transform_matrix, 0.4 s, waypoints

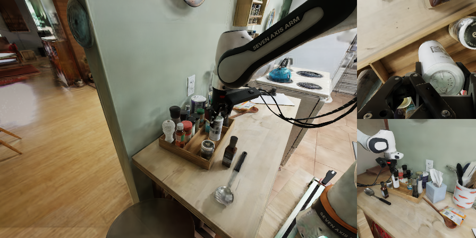R 435 40 151, 0 0 -100, 11 99 0, 51. Camera 105 481 533, 67 -48 -57, -58 -81 0
matrix: -0.994 0.110 -0.001 0.435 0.110 0.994 -0.003 0.040 0.000 -0.003 -1.000 0.151; gripper: 0.051

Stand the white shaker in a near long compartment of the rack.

matrix: -0.991 0.135 0.002 0.432 0.135 0.991 -0.003 0.043 -0.003 -0.003 -1.000 0.144; gripper: 0.011
